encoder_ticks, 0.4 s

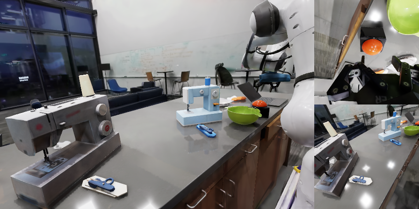R joints -33 23 -34 -106 30 154 -21, 321 -681 199, 23 -45 -86, 90 44 1, 70. Camera 31 491 414, 74 -63 -25, -66 -75 -7
1676,2307,1657,845,2386,3795,1805,70

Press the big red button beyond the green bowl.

1699,2289,1634,831,2353,3787,1839,72
